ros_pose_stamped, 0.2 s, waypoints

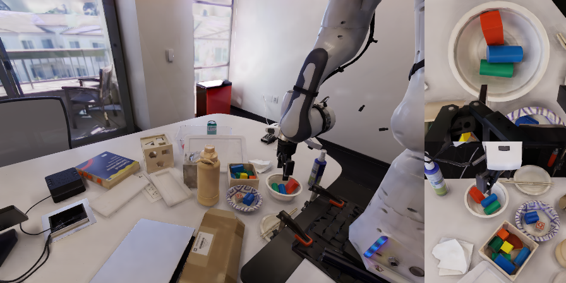R 355 -151 132, -3 -3 -100, -72 69 0, 80. Camera 38 530 647, 65 -59 -48, -66 -75 2
pose: {position: {x: 0.3553, y: -0.1505, z: 0.1323}, orientation: {x: 0.394, y: -0.919, z: 0.006, w: 0.020}}
gripper: {position: 0.0800}

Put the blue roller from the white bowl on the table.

pose: {position: {x: 0.3681, y: -0.1743, z: 0.1144}, orientation: {x: 0.377, y: -0.926, z: -0.001, w: 0.003}}
gripper: {position: 0.0799}
